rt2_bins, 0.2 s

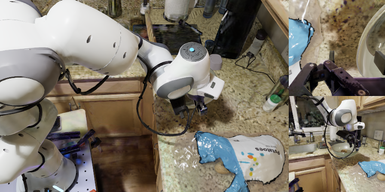R 594 52 148, 28 8 -96, 3 100 9, 69. Camera 251 -358 863, 17 57 -80, 96 -29 0

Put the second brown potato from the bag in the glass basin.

0 127 111 127 130 126 127 55
